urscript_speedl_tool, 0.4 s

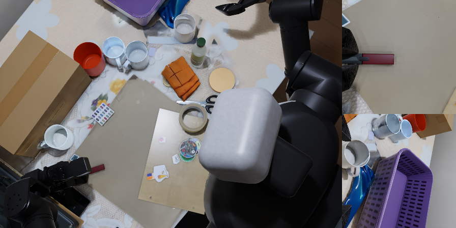R 143 1076 582, -80 59 14, 18 2 98, 92. L -293 1270 31, 31 95 11, 33 0 -95, 16. Camera 1290, 0 98 18, 100 0 0

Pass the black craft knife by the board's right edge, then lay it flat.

speedl(in_tool([0.000, 0.000, 0.000, 0.00, 0.00, 0.00]), a=5) # right
rq_move(0) # right
speedl(in_tool([0.040, -0.009, -0.045, 0.00, 0.00, -0.04]), a=5) # left
rq_move(250) # left
